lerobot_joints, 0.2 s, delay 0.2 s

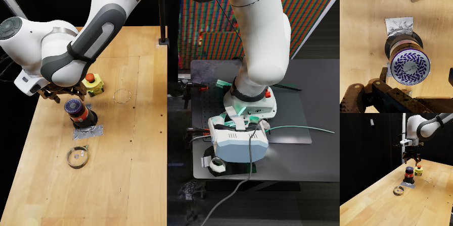R joints -13 32 26 -96 -18 125 -81, 662 106 165, -1 -1 -100, -99 -17 1, 87. Camera 266 491 865, 3 -45 -89, -100 -6 0
{"j1.pos": -12.8, "j2.pos": 32.3, "j3.pos": 26.0, "j4.pos": -96.3, "j5.pos": -17.6, "j6.pos": 124.6, "j7.pos": -80.7, "grip.pos": 100}

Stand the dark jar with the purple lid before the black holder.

{"j1.pos": -11.2, "j2.pos": 36.5, "j3.pos": 24.1, "j4.pos": -95.6, "j5.pos": -19.2, "j6.pos": 128.6, "j7.pos": -79.8, "grip.pos": 100}
